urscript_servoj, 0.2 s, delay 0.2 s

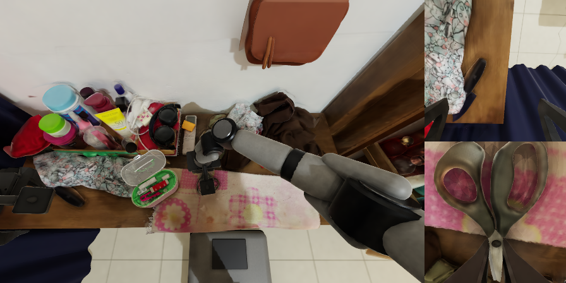R joints -46 -11 -65 -48 -63 -45 -63, 419 127 23, 0 -1 -100, -15 99 -1, 13. L joints -54 109 -66 -107 0 -11 -61, 268 493 228, -1 2 -100, -100 -2 1, 89. Camera 230 101 630, 43 0 -90, 0 -100 0
servoj([-0.7989, -0.2002, -1.1293, -0.8298, -1.1002, -0.7845, -1.1047]) # right
rq_move(217) # right
servoj([-0.9504, 1.8970, -1.1450, -1.8618, -0.0038, -0.1867, -1.0615]) # left
rq_move(3) # left

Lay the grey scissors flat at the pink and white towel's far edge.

servoj([-0.7820, -0.2240, -1.1158, -0.7903, -1.1498, -0.7993, -1.0691]) # right
rq_move(255) # right
rq_move(4) # left
